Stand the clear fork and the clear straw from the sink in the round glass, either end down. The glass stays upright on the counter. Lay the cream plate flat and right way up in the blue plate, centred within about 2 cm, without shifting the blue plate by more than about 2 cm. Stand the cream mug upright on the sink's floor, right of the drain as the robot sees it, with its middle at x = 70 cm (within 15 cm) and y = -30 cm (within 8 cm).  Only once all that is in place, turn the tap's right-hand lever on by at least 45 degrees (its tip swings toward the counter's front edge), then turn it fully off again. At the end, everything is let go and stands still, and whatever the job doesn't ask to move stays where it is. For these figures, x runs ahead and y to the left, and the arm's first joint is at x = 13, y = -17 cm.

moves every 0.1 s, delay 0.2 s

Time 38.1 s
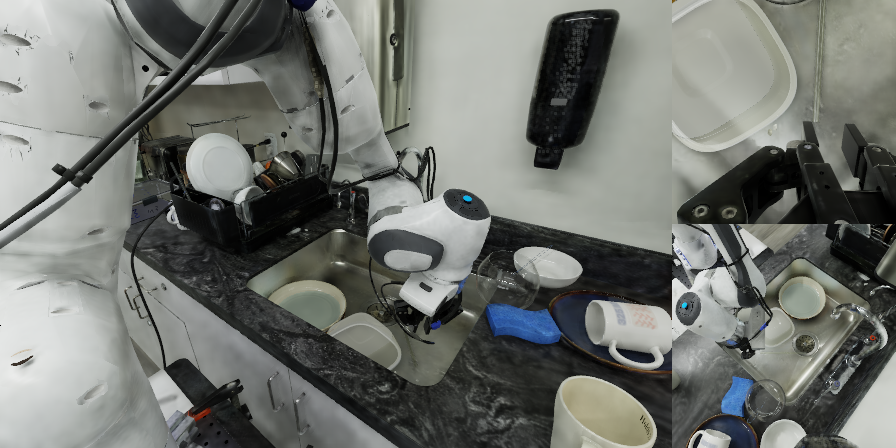C526 R540632384493596528600506505025e469487335

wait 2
R501510502
R501521503499500499500
R501538506
R502553509498501498500
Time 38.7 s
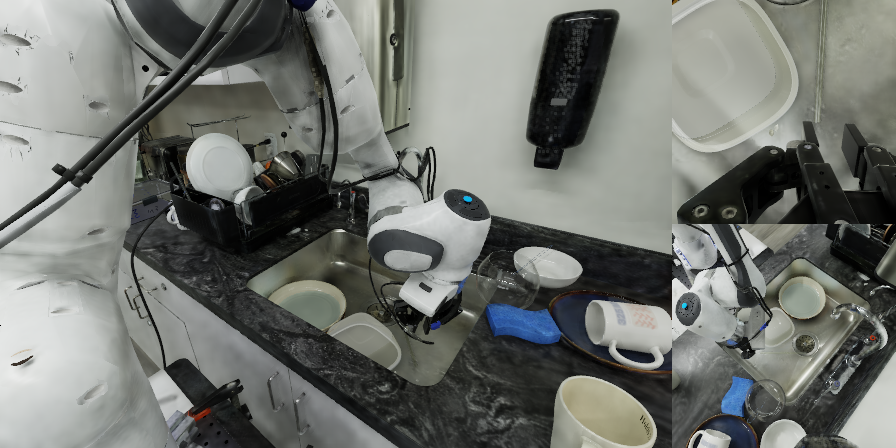C526 R539633384492596529600507505025e469488336

R505557511497501497500
R506556511497501497500
R507548509498501497500
R508540508499501497500
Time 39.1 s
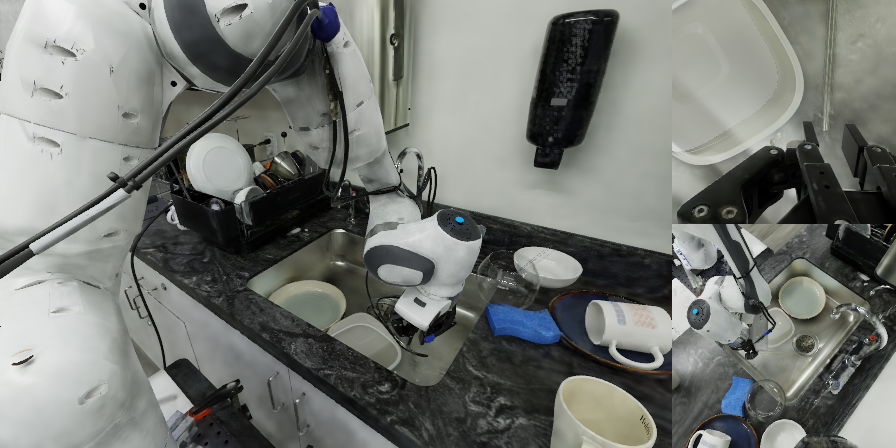C526 R538645386492596527600507505025e474493341

R508534506
R508531505
R507528504
R507527504
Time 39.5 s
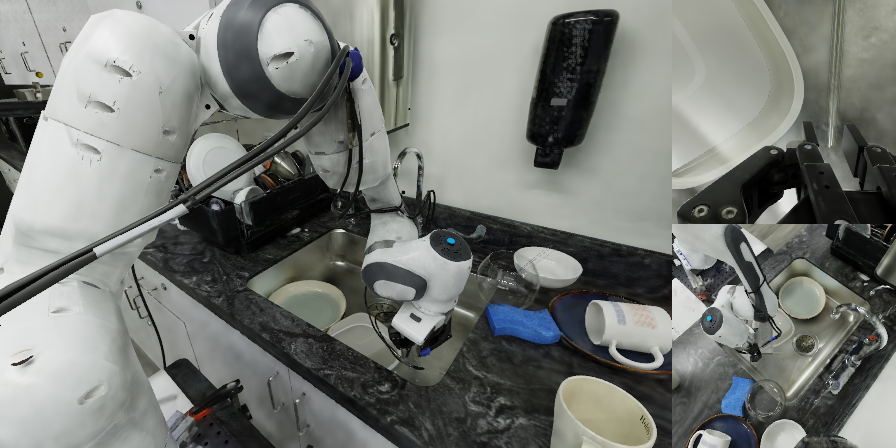C526 R538654388493596526600506504025e479500345

R506521503
R506515503
R505510502
R505507502
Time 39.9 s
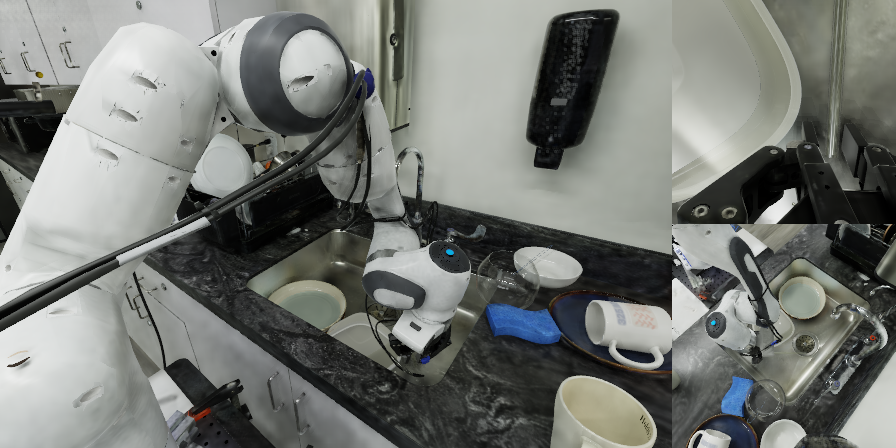C526 R538659388493596526600506505025e482503346

R504507502500501498475
R504507501500501498475
R502507500500501499478
R502506500500500500488
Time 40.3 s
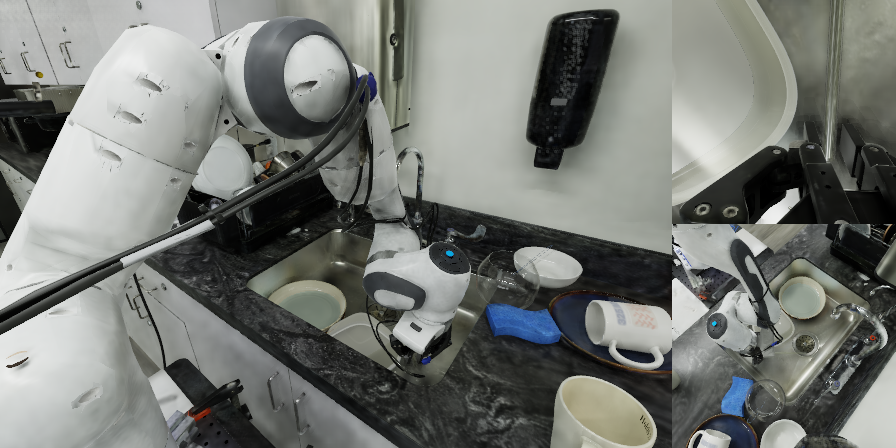C526 R539659388494596526600505504017e482504346

R501505499500500500491
R500505499499500500491
R499505499499500500491
R499505499
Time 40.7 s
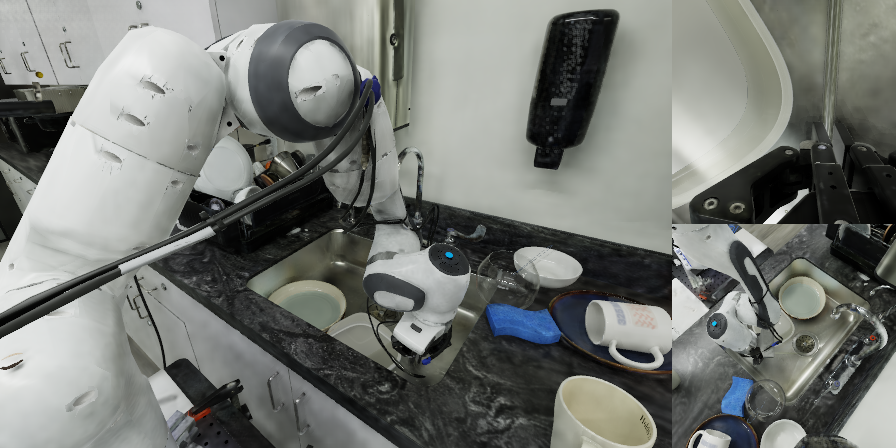C526 R540660389495596527600504504009e483504346

R499505499
R499505499
R499505499
R499505499
R499505499
R499505498
R499505498
R499505498
R499505498
R499505498
R499505498
R499492499
R499479499
R500462500497499499491
R500446502496498499491
R498423507491495497491
R495406510486492495491
R496393510482490493491
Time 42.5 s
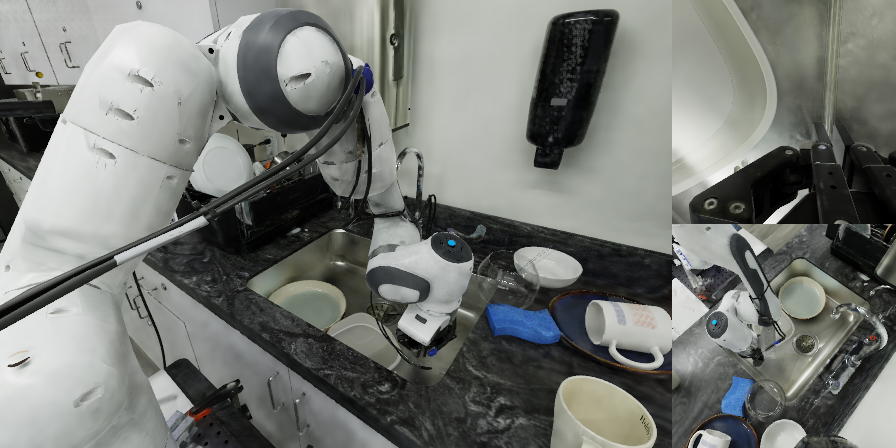C526 R544651390498597524600500507009e477499346

R498388508481490492491
R508390500481488491491
R521395491482486490491
R536401484482484488491
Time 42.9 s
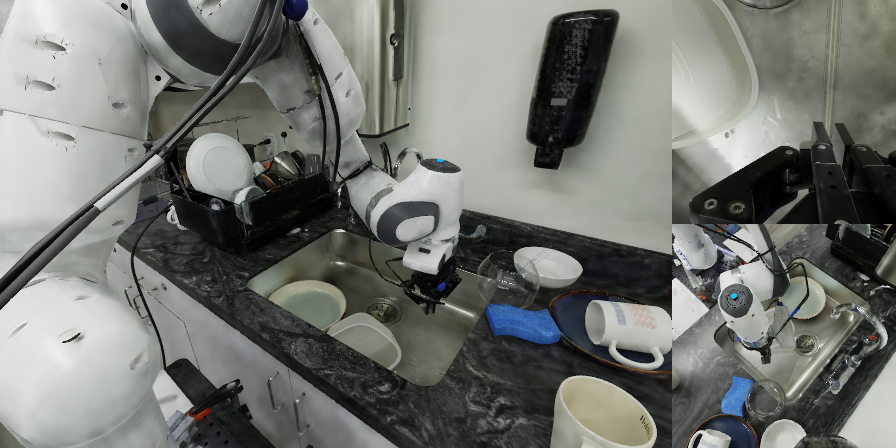C526 R548625396505599509597493522009e464489345

R544406481481482486491
R549409480481482486491
R550411482482481487491
R551411482482480487491
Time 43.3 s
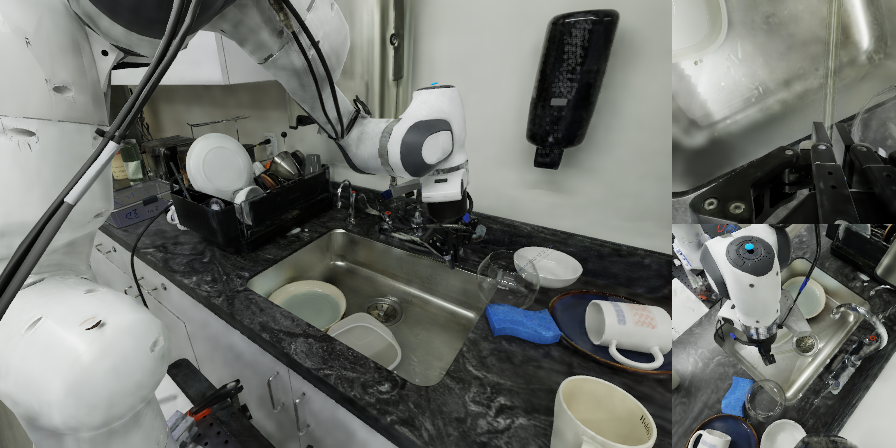C526 R562593395522597494587483545009e457483338

R552411482481479486491
R555413481479477484491
R557414481477476483491
R560427480472474480491
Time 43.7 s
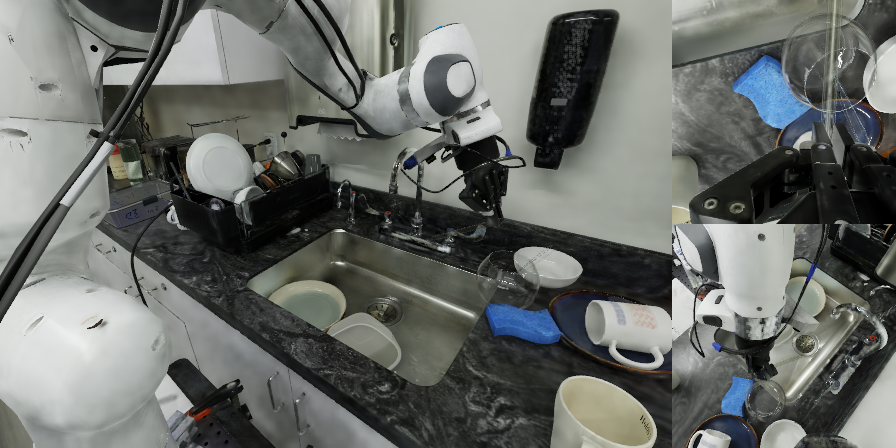C526 R580567392540590486571479568009e457482336

R563439479469474478491
R557468482469477477491
R550491486470480477491
R532506491478486483491
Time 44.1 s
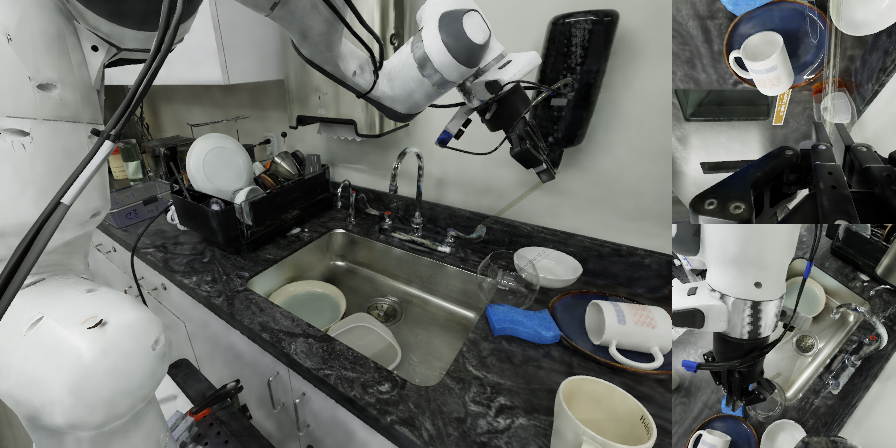C526 R598547388564574478545488589009e458483337

R516512495486492489491
R501506497496499496491
R492498497501503499491
R489492497504505500491
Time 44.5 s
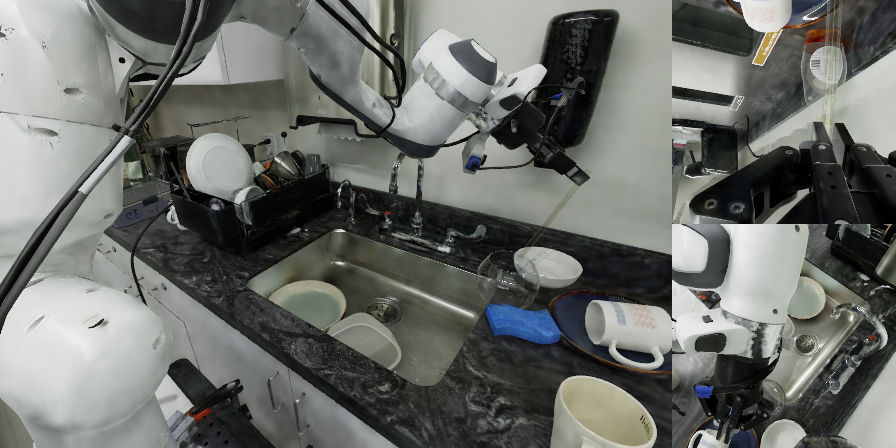C526 R606552387575561474532501595009e460486341

R488491495506506501491
R489490494505506501491
R490489492503505500491
R491490492502504500491
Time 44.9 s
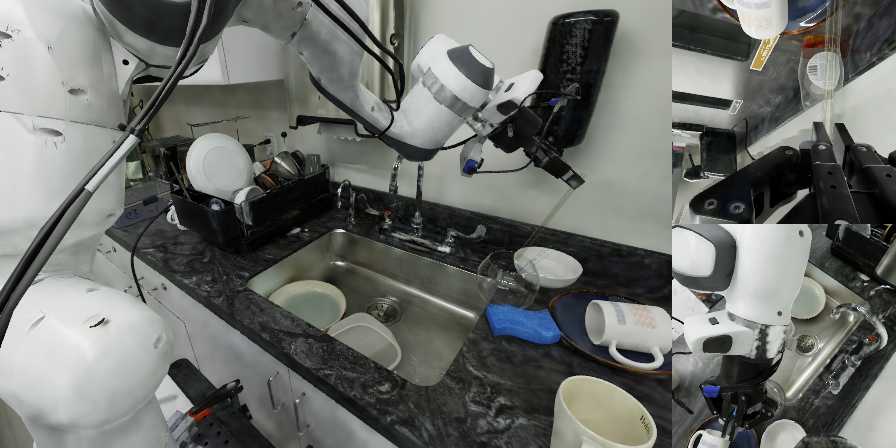C526 R606553388574562475533498594009e461486342

R491490492501504500491
R491491492501504500491
R491491492501504500491
R492492493501503500491
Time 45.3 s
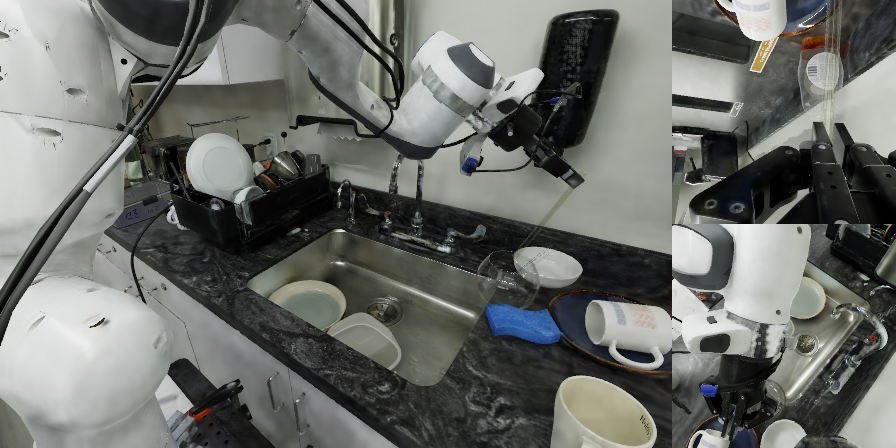C526 R605553388574563475534498594009e460486341

R494495495
R496499496
R497503497
R499503498
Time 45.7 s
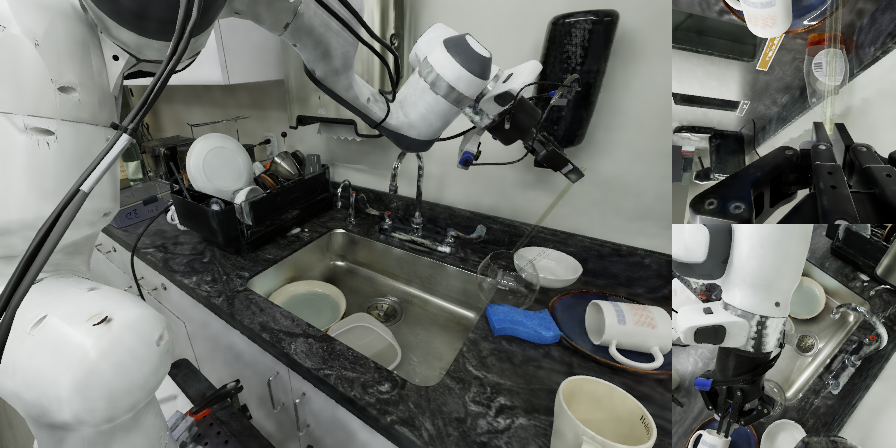C526 R604550386573563473536497593009e459485340

R500502500
hold
hold
R501499501
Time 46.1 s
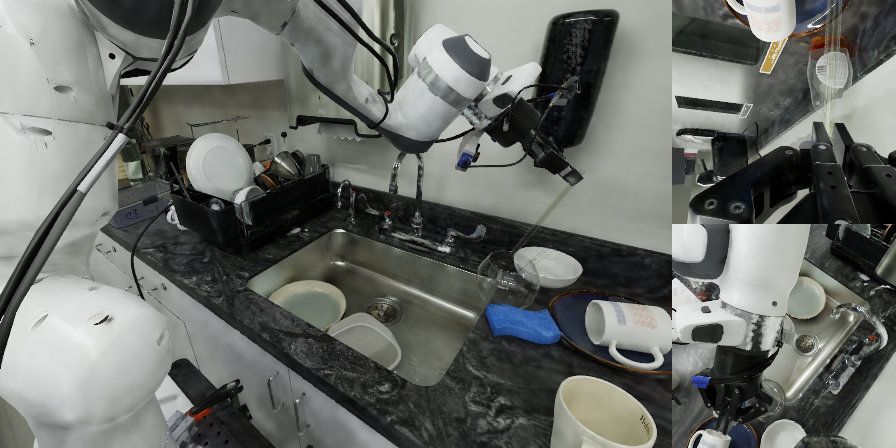C526 R603551386573563473537497593009e459484340

R502499501
R502499501
R502499500
R502499501
R502499501
R502499501
R502499501
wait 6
R499511500
R497523500
R494539501
R492552501
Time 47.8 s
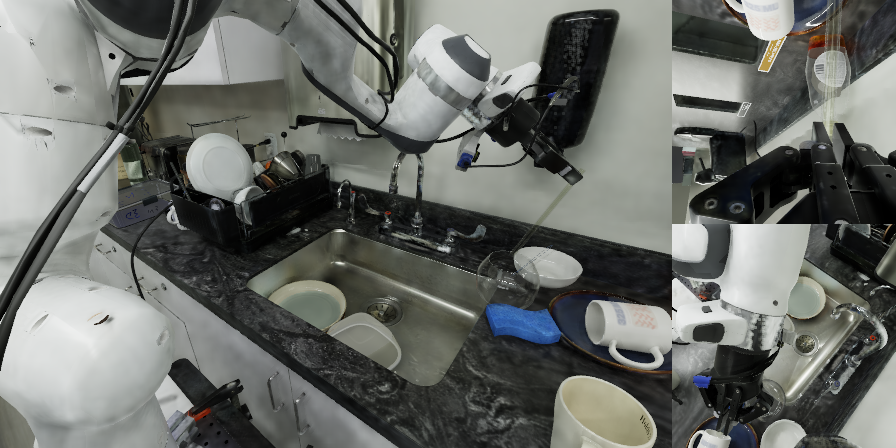C526 R603551386573563474536497593009e459485341

R492555501
R492553501
R493545501
R493537501
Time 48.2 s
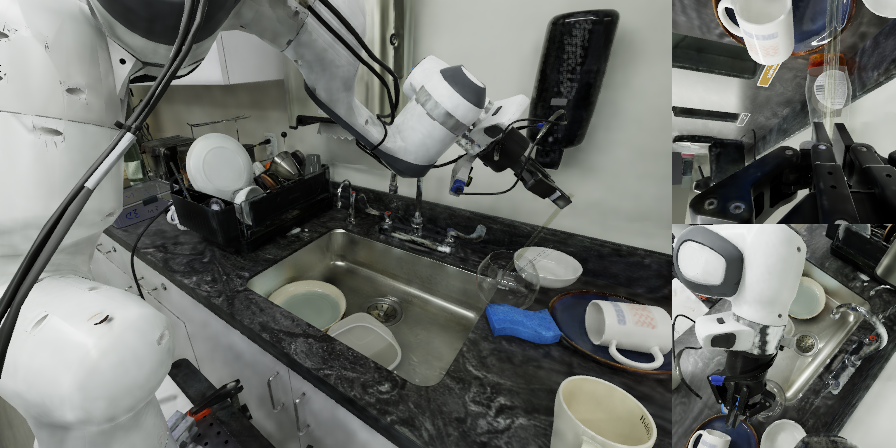C526 R601566386573563474536497593009e460486343

R494530501
R495525500
R496517499
R497511499
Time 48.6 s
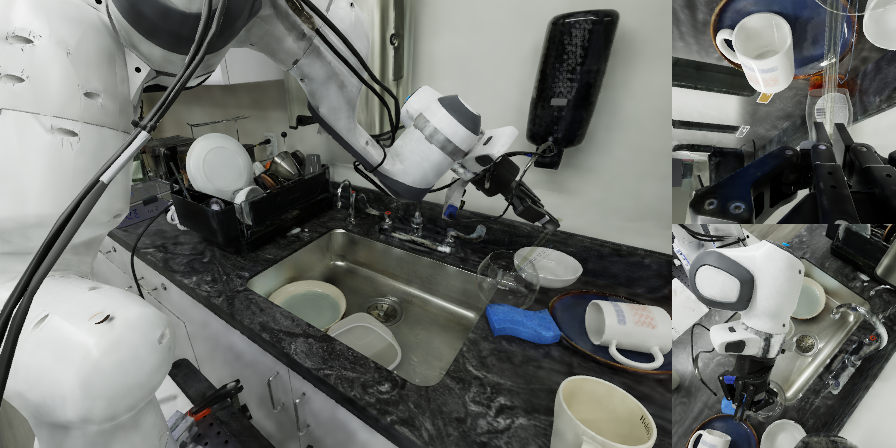C526 R600575387573563474536497593009e461489346

R498506499
R498504499
R498503499
R498504499
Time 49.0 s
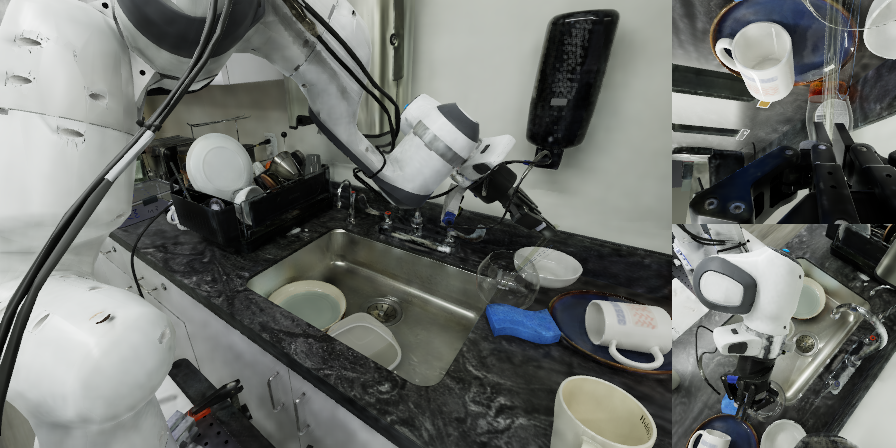C526 R599577387573563474536497593009e461489347

R498504499
R499503499
R499502499
hold
hold
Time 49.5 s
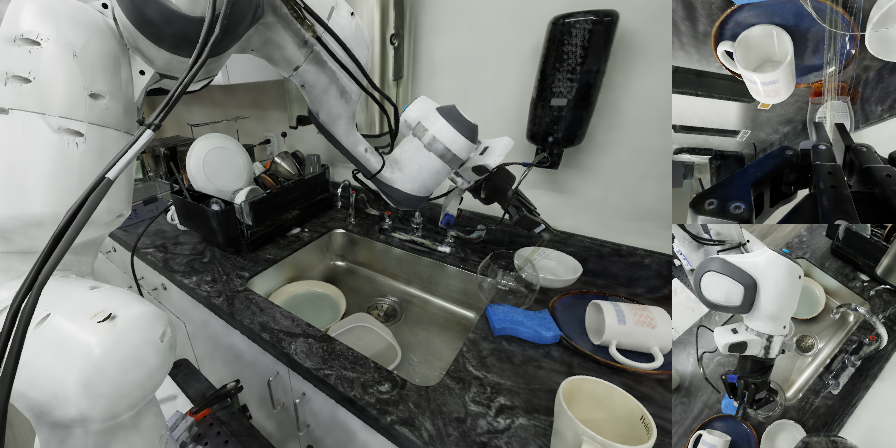C526 R599578387573563473536497593009e461489348

hold
hold
R500499501501500500527
R500499501501500500527
R500500500500500500526
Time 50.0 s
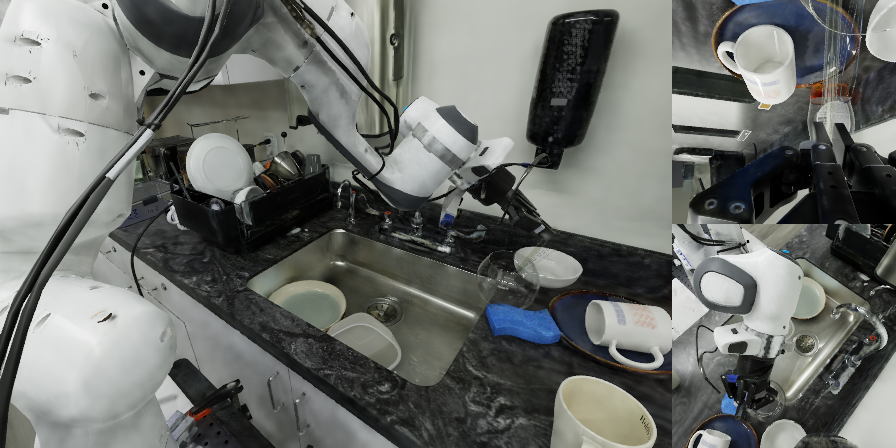C526 R599578387573563473536497593009e461489348

R500500500500500500517
R500500500500500500508
hold
hold
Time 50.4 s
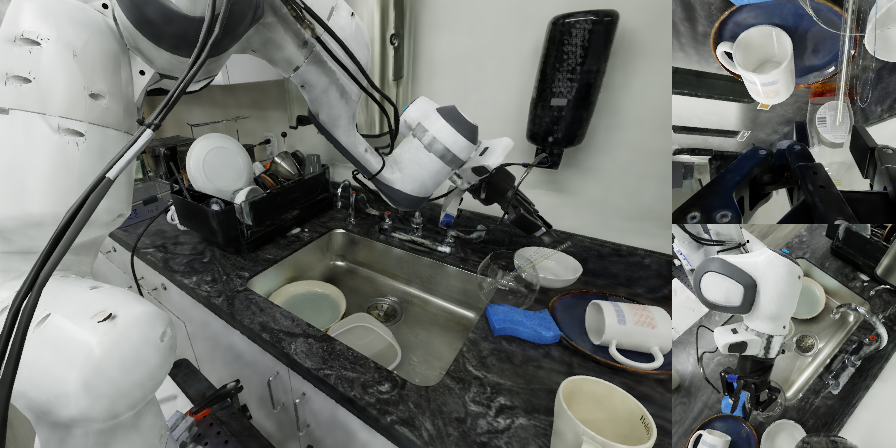C526 R599578387573563474536497593036e461489347

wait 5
R495487499
R491474499
R483473479502501506500
R475476457504502512500
R469501426506502521500
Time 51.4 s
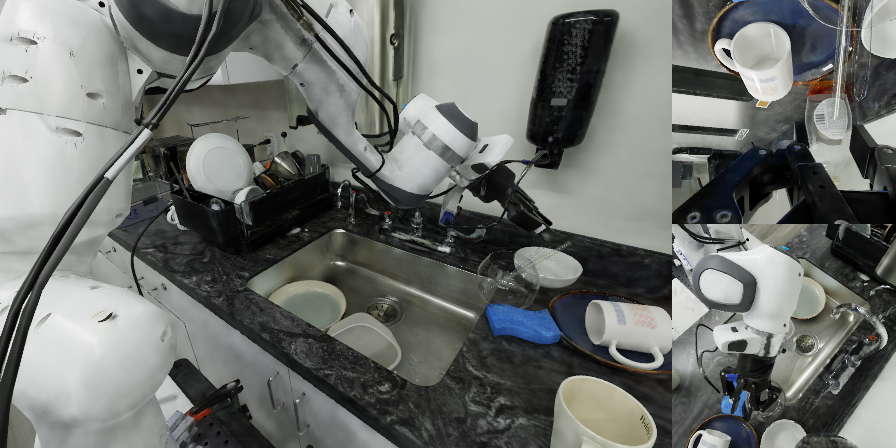C526 R599575387574563474536495593036e460487344

R466523405508501528500
R465535396510500531500
R464539400512498532500
R464536408514498533500
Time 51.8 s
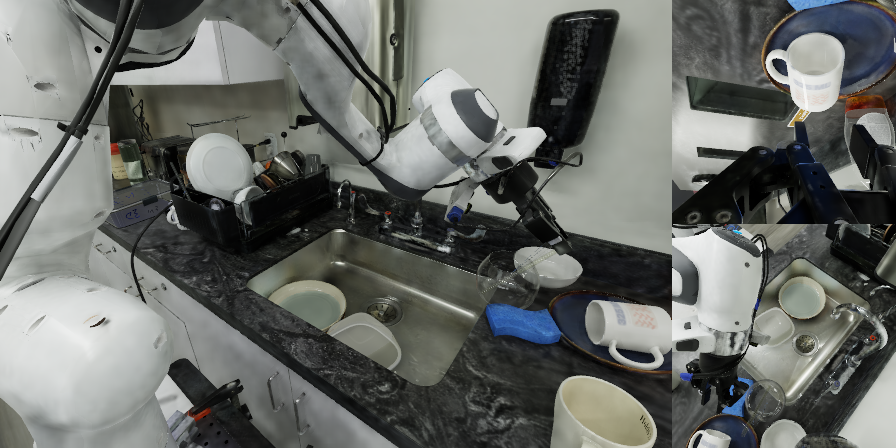C526 R593578361557578475542499591036e459482333

R465532416515498534500
R468526426515499534500
R472520436514499534500
R482509463511498527500
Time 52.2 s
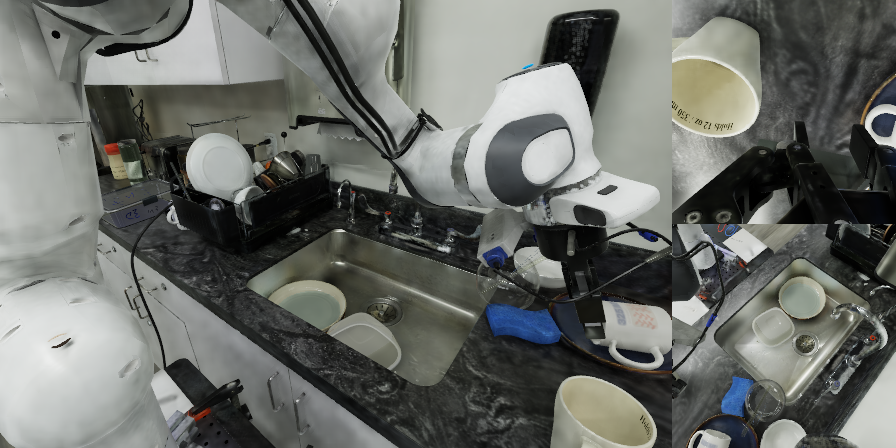C526 R584590329526595485546502589036e460480323

R494503486508497520500
R503500510505496510500
R506500523502496503500
R506499526501496499500
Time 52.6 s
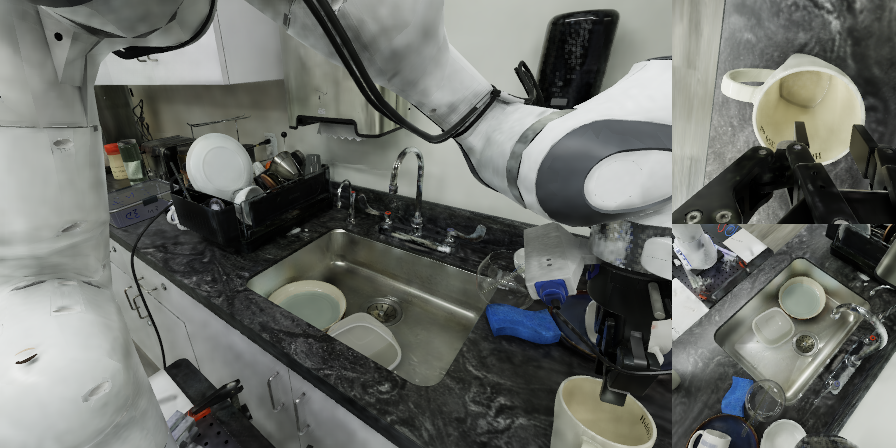C526 R579591316506600493546504589036e464480320

R505498524500497497500
R505497516500498497500
R503498510
R501499506
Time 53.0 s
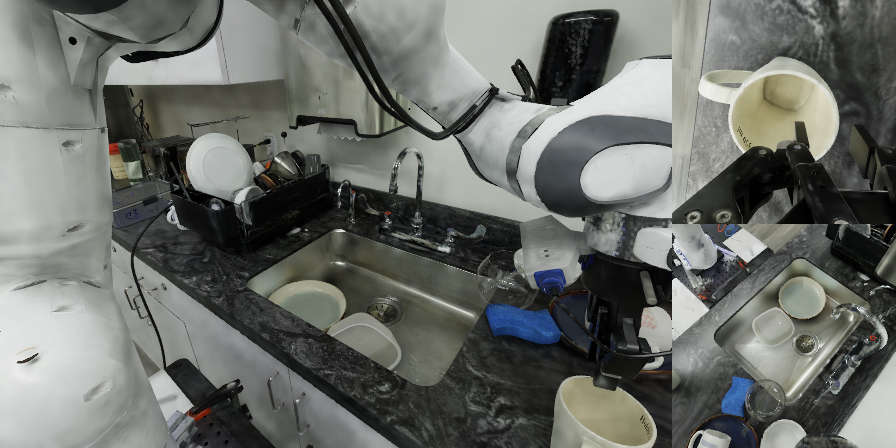C526 R580591322507599493543503590036e465481321

R500499504
R500499504
R500499504
R499499504
R500499502
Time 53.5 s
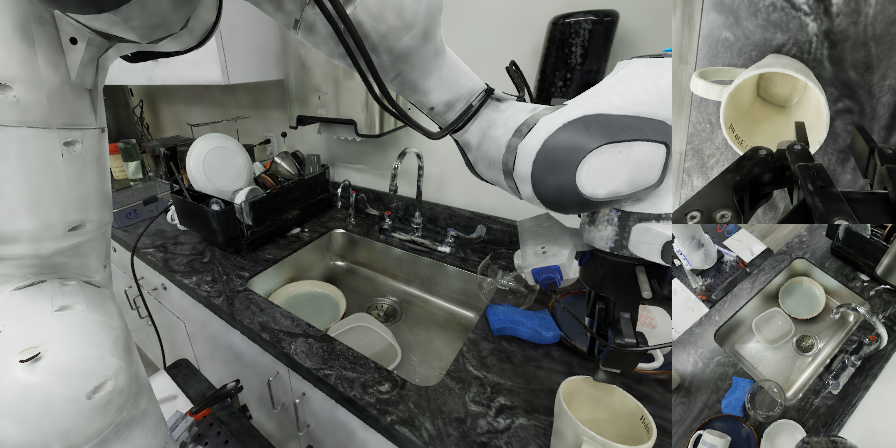C526 R581591323508599493543503590036e465481322

hold
hold
hold
hold
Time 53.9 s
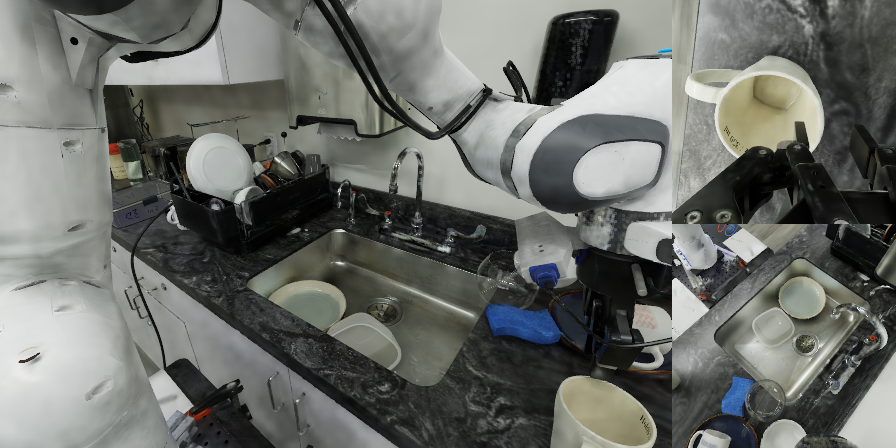C526 R581591324508599493543503590036e465481322

hold
hold
hold
hold
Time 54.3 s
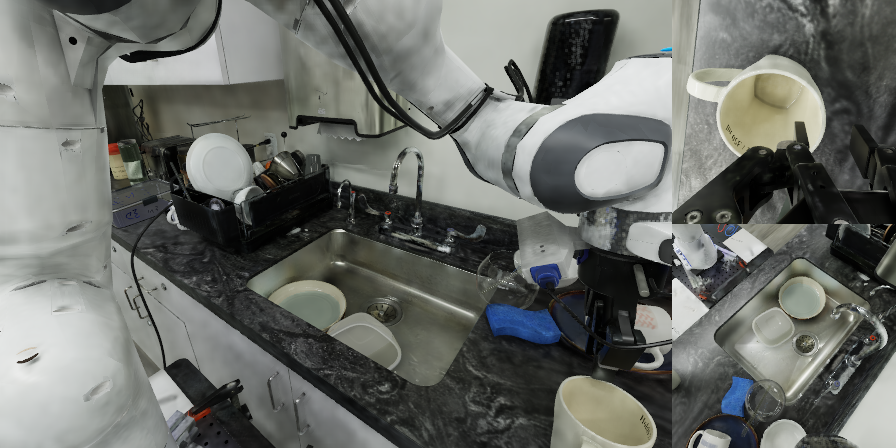C526 R581591324508599493543503590036e465481322

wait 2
R499507500500498501500
R499513499501496502500
R499520499501494502500
R500525499501493502500
R501528500502492502500
R502529501502492502500
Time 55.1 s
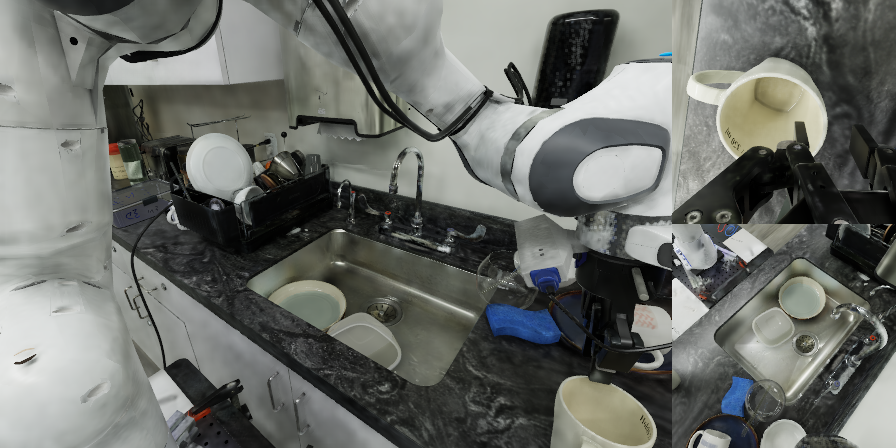C526 R580593323507600493540504592036e465482322

R503528501502492502500
R504526500502493502500
R504519501502495501500
R504513501502496501500
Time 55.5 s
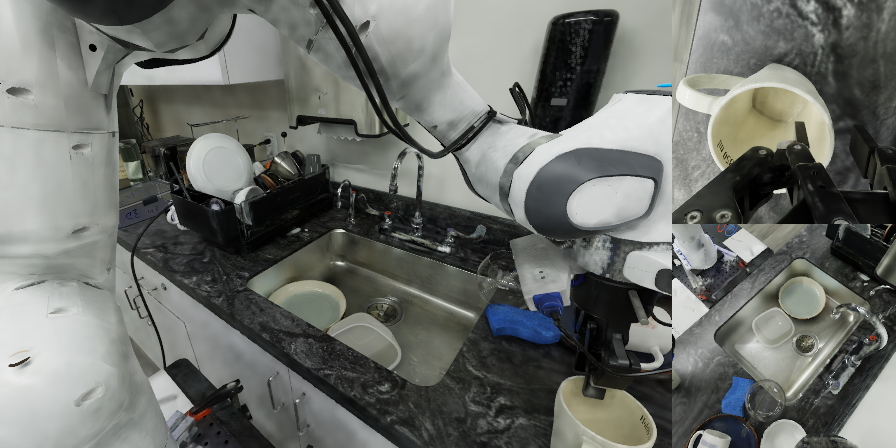C526 R579600323505600494534504594036e468483323

R504508501502497500500
R505505502
R505505502502498500464
R505505502502499500464
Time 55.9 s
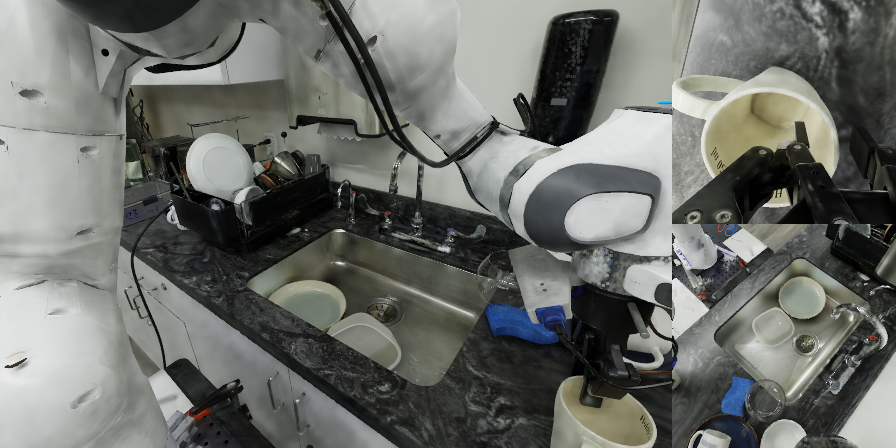C526 R579602323504600494532504595036e469484324

R504505501501499500466
R504504500500499500476
R504502500500499500486
R503501499499500500494
